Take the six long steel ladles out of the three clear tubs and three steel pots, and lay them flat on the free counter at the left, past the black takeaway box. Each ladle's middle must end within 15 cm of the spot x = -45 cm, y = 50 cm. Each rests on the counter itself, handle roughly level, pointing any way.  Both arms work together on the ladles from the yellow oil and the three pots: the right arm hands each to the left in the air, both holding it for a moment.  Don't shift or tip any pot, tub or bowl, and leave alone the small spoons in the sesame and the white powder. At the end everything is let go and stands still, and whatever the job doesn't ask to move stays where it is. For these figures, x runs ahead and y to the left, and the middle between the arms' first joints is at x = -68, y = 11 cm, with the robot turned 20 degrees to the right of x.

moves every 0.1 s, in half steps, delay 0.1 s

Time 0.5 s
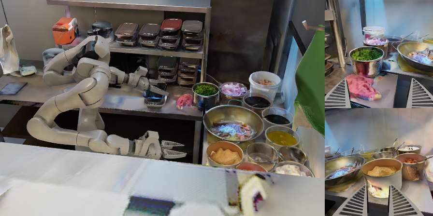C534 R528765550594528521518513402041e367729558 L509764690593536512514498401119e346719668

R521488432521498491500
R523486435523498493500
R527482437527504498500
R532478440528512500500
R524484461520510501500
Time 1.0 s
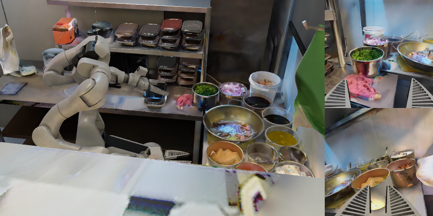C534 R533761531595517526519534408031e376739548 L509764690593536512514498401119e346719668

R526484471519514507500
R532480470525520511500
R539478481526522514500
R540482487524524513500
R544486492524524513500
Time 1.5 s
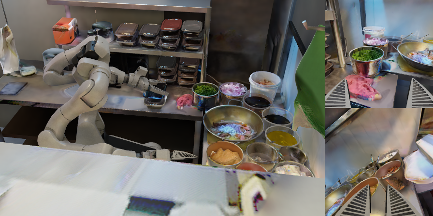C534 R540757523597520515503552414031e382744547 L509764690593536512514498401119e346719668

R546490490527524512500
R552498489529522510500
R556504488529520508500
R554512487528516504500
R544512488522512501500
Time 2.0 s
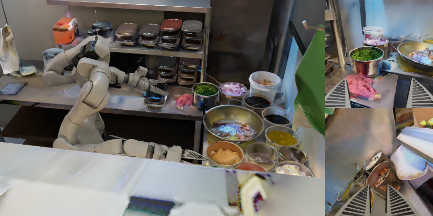C534 R551758519595530500478569431031e397755551 L509764690593536512514498401119e346719668

R534512487518510500500
R528508490514508500500
R517504494508504499500
R515504496508502497500
R515506496508502497500
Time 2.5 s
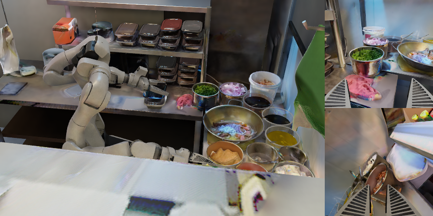C534 R559761516595531497473578443031e407759553 L509764690593536512514498401119e346719668

R515506496508504499500
R512504498506502499500
R510504497506502499500
R510504497506502499500
R512504498506502499500
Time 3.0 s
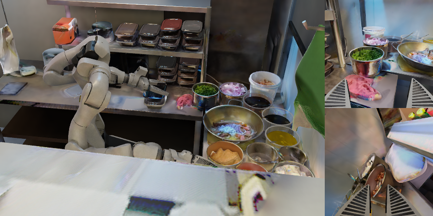C534 R561763515595531496472580447031e410760553 L509764690593536512514498401119e346719668

R508504499
R506500501
R504500503
hold
hold
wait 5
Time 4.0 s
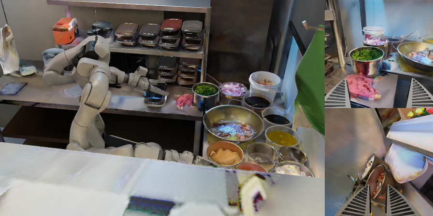C534 R563763514595530496472582450031e412761554 L509764690593536512514498401119e346719668

R514504500
R528508500
R543510498500502500500
R549514495
R545510494
R539508495500500498500 Le498498516
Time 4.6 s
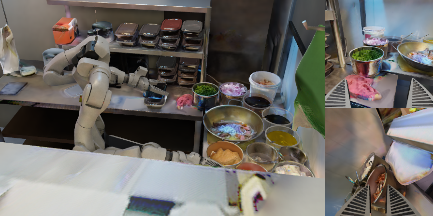C534 R571766515595530496472583451031e418762553 L509764690593536512514498401119e346719669

R529506496 Le498496516
R519504495
R511500495
R505498497
R500498498498500500469
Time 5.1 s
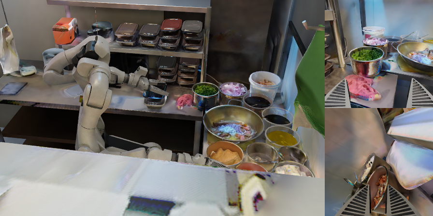C534 R576768515595530497472583452031e423763552 L509764690593536512514498401119e346719670

R500500498498500502469
R500500498498500502489
hold
hold
hold
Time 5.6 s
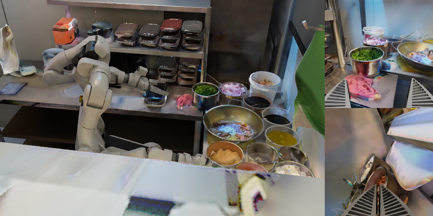C534 R577768514595530496472583451004e423763552 L509764690593536512514498401119e346719670

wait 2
R491484491505502493497 L496500497500504498460
R483470479512502486497 L493500495501508496460
R472456468519504480497 L489502492499510494460
R465454461523506479497 L487502492499510492466
R472470470518504486497 L491504495501508496474
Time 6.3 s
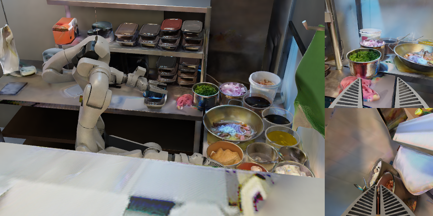C534 R574759511598520498481589459004e421763553 L507763689594532507509497400056e344716671

R472468484516498488497 L489504492501512494500
R468452496518494484497 L486500486499516490500
R469456522514486490497 L482502487499516490500
R473466547507480495497 L485502490499514492500
R479472548502480498497 L489502490501512494500
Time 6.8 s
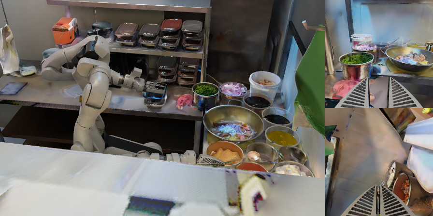C534 R567748512599508506494595470003e417762551 L504764687597525496497497400038e343712674

R481474550500480498497 L489500490501512494500
R480474558498478500497 L489496488501514492500
R479472564498476502497 L491498489501514492500
R487486539500484502497 L497498494501508494500
R487488539500484502497 L497496494501508496500
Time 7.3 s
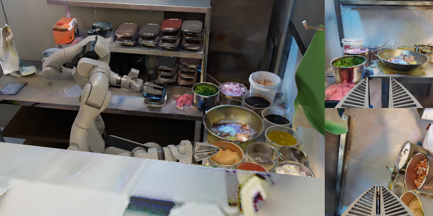C534 R563741527597507525501595470003e414760542 L501764685597520486486498401038e343712677

R482484554500480502497 L493496489499512494500
R481484564498476502497 L492496487501514492500
R487492539498484502497 L497498494501508494500
R486496541497484504497 L497496494501508496500
R482494556497480504497 L495494489501512494500
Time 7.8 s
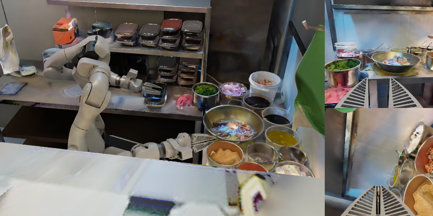C534 R560736539591508540506595469003e414758534 L499763683596516478478499402038e344713680

R480492570497476504497 L494494487501514494500
R488498543500484502497 L497496492501508496500
R486502543497484504497 L497494490503508496500
R482498560497480504497 L496492487503512494500
R478500572495476505497 L496492487503514494500
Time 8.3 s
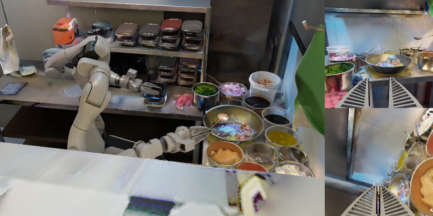C534 R556734553583510555509594468003e416755527 L498762681595513470470501405038e345714684

R486502543497484504497 L499496492501510496500
R484506540495484503497 L499494490503510496500
R478508560495480503497 L498492486503512496500
R476506571493476505497 L496490483503514494500
R486502543495486503497 L500492488503508496500
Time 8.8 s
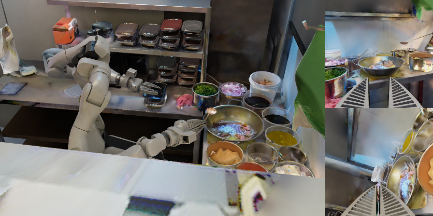C534 R551735568572516568512593466003e419752519 L496761678591510461460504408038e347715689

R484506540496486501497 L502492488502508498500
R476510557495480503497 L500488484504512499500
R473510567494476503497 L499488480505514497500
R484504540495486503497 L500492486502510498500
R482506540494486503497 L502490486502510498500
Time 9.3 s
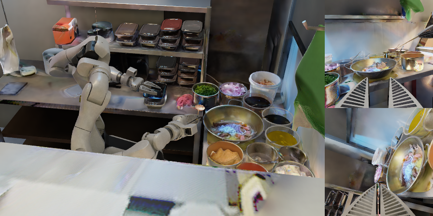C534 R546738582560522577516591463003e424749513 L496759675588509453452507412038e348715693

R477512553494482503497 L503488480504512499500
R471512565492478503497 L503486478506514499500
R480504540496486501497 L502488484502510500500
R479504537494486501497 L501488480502510500500
R468508554494482501497 L501486476506512501500
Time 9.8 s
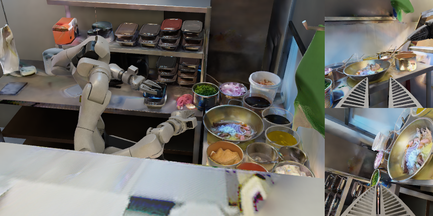C534 R540741594547528584519589459003e429745509 L496756672584510446445510417038e350715698

R463508564492478501497 L504482472506514501500
R476502539496486501497 L503488480504510503500
R475498537496486499497 L501488478504510503500
R465500552494480499497 L498484471504512503500
R457498563494476499497e544468476 L498482467506514503500
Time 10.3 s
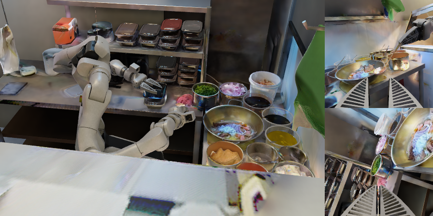C534 R533743604536533587524587458003e435742506 L497753668579513440439513422038e352714702

R474492539496486499497 L499490478504510503500
R477488535496486499497 L495490477504510503500
R465488550496482499497 L494488471504512503500
R460484555496478497497 L493486465504514503500
R477486535498486498497 L495492477502508502500
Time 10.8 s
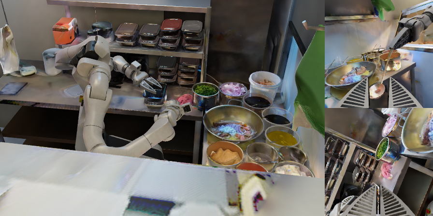C534 R522743619518538591532585458003e445735501 L496749661572517433430515430038e354711707

R482480532498488498497 L495492481502506502500
R470480540498484500497 L495492481502508502500
R473478539498484498497 L493494479502508502500
R482476532501488496497 L494496483502508502500
R489480523500494498497 L496496487502506502500e506492513
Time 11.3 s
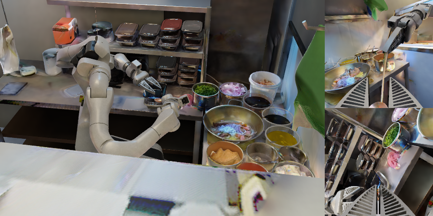C534 R514741628506540591538584461003e455730500 L495747657567519429426515434038e355710710

R491482519500494500497 L498496488
R492488517500494500497 L496496487502504502500
R496484514 L495498489
R494488511502496500497 L495500491
R492492511e513506510 L495500491500504502500
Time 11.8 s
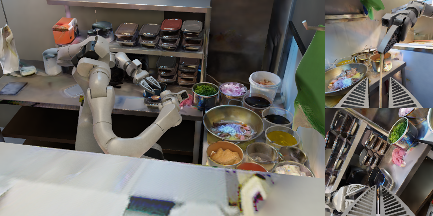C534 R511739632501541591541583462003e460729500 L494746655565521427424515437038e356708712

R497490510500496500497 L497500492
R495490509 L497500494
R497488510502498498497 L497498494
R495492507502498500497 L497498494
R497496506 L499502496
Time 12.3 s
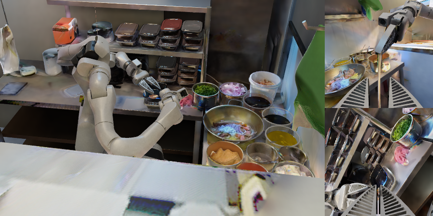C534 R510738634499541591543583464003e462729501 L494745654564521426423515438038e356708713

R502496502 L498502498
hold
hold
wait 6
L509506491500502500500
L519512482498504500500
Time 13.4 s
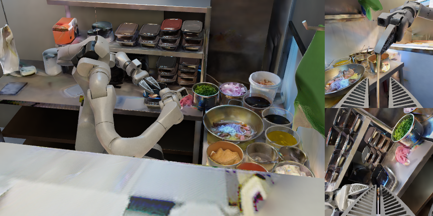C534 R509737635498540591542583464003e463729502 L494745653564521426423514438038e356708712

L515508490
L515506492
L518506488
L516506486
L514504488
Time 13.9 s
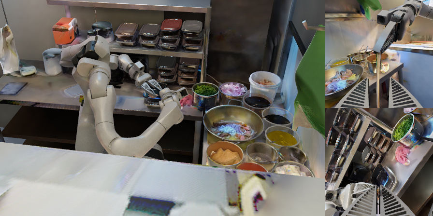C534 R509737635498540591542583464003e463729502 L497748650563521425422513439038e361711715

L509502491
L509500491
L509500491
L509500491
L507500491
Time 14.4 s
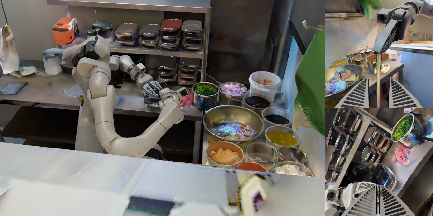C534 R509737635498540591542583464003e463729502 L500749647563521425422513439038e363713717

L505500493
L503500496500500498462
L502500498500500498462
L502498500500500498482
L502496500500500500494
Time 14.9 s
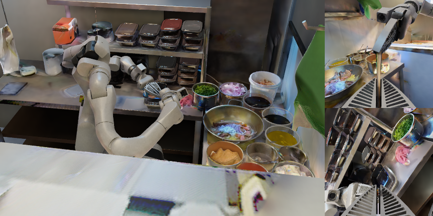C534 R509737635498540591542583464003e463729502 L500749646563521425422514439007e363714717

L502496500498500500494
L502498500498500500494
hold
hold
hold
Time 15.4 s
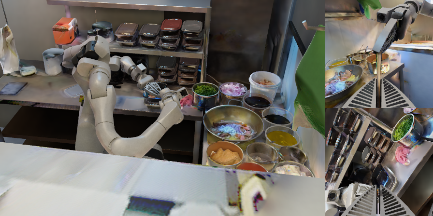C534 R510737635498540591542583464003e463729502 L500749646563520425422514439006e364714717

hold
R498500500500500500529
R498500500500500500529
R500500500500500500521
hold
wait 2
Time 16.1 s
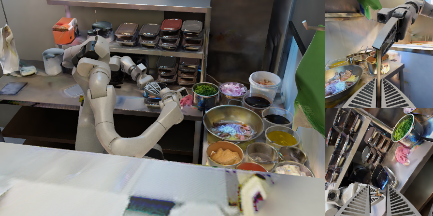C534 R510737635498540592542583464031e463729501 L500749646563520425422514439006e363714717

hold
R501492478
R504482454
R516488440498504502500 L485496508498496500494
R531498438498508502500 L472490514494490499494
R527502453498506502500 L470492512494492499495
R537512463498508502500 L463494517494490499494
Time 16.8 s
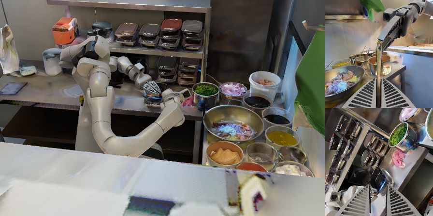C534 R514733624501540592542583463031e460725498 L498747648565518426424512436006e360713714

R553512465498512500500 L454492526494486499495
R564516462498514500500 L448492529492484499495
R566518463498516500490 L447496531494484499495
R568516463498516498490 L446502537498484502495
R568518463498516498500 L446504539498486502495
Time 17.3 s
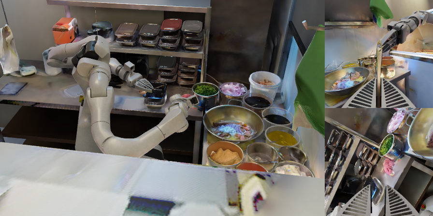C534 R528736615511542590537582457024e459726498 L487744654574511434433510426006e347703699

R546510476498510500500 L464506525498490502495
R546508474498510498500 L466508530502492502495
R559512466498514498500 L459510537504490501495
R568514461498516498500 L454512544504488501495
R546506474498512498500 L468508528502492502495
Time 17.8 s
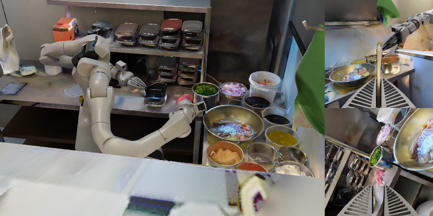C534 R539739608520543588534582453021e459727499 L478745661579512440439510421006e341695690

R546504472500512498500e497494495 L470512530506494503495
R558512461498514498500e497494495 L462518539510494503495e492484469
R567520453496516497500 L457522547510492503495e492484469
R543512469498510498500 L474512531506494503495
R542508471500512498500 L474516531508496503495
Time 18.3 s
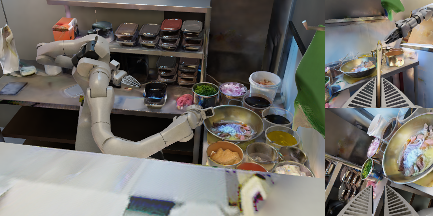C534 R553742599531543585529580448021e459727499 L468749671583516447445514418006e339690682

R554512461499514496500 L467524538512496504495
R565514452499516496500 L462528545513494506495
R543508469500510498500 L474518529507498505495
R543506469501512496500e498496498 L472522526509498505495
R552512459499514496500e498498498 L467528536513496506495
